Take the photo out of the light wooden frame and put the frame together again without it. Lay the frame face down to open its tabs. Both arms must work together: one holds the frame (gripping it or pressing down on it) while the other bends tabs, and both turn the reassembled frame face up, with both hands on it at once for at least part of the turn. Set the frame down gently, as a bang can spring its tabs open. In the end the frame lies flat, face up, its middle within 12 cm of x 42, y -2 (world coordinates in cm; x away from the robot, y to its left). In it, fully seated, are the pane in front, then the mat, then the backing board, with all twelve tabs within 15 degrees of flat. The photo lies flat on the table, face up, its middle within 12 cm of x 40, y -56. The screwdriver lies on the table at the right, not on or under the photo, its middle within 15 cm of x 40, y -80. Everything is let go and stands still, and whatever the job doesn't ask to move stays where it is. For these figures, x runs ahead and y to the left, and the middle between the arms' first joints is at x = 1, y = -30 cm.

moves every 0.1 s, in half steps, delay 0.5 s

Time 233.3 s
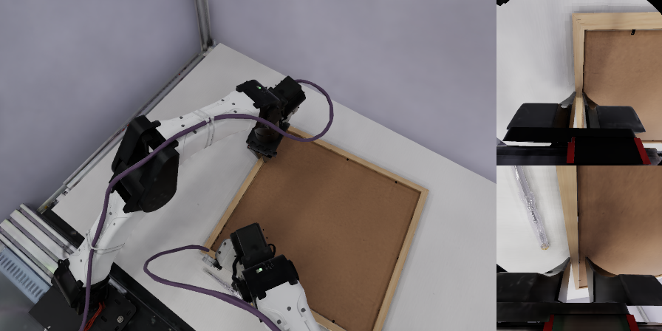C563 R514685270498600507550494586023 L509685349513597520586499450015

R509500498532500480490 L464570463480502519490
R513498499540502474490 L464570463480502519490
R513498499537504473490 L464568463480502519490
R513496499532504475490 L464568463480502519490
R513494499517504482514 L464568463480502519490
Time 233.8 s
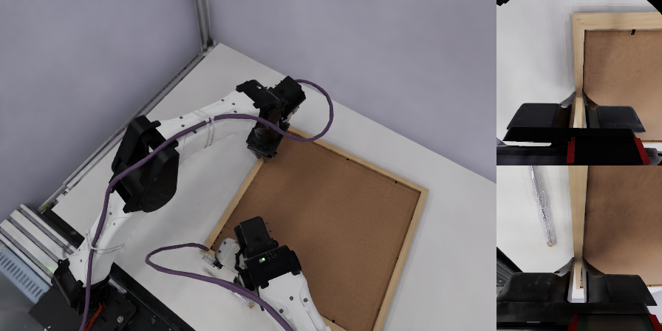C563 R514685270496600507549496587016 L509685349513597520586499450015

R513492499507504489500 L464568463480502519490
R513490499499502496511 L464570463480502519490
R511488499497502497500 L464568463480502519490
R509478498484502504510 L464570463480502519490
R509470498472502511511 L464568463480502519490
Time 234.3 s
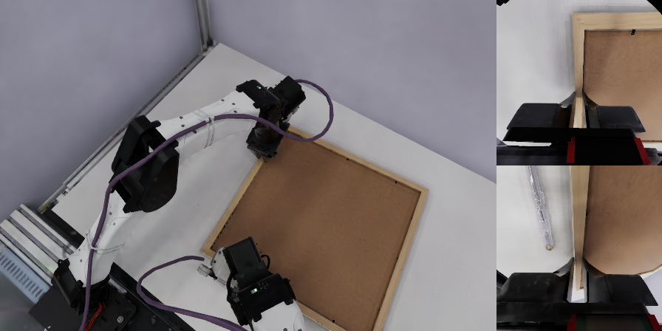C563 R514685270506597524547476585023 L509685349513597520586499450015

R512464495464502517509 L464568463480502519490
R513458483459498520500 L464568463480502519490
R516448471467496514500 L464568463480502519490
R519436474477494508500 L464570463480502519490
R517444476487496503500 L464568463480502519490
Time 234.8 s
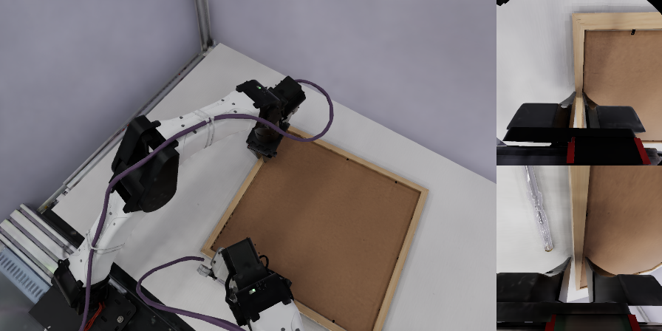C563 R514685272503598518549483585039 L509685349513597520586499450015

R509458475492496500500 L464568463480502519490
R504468478494496498500 L464568463480502519490
R503470482 L464570463480502519490
R502470486 L464570463480502519490
R501470488 L464568463480502519490
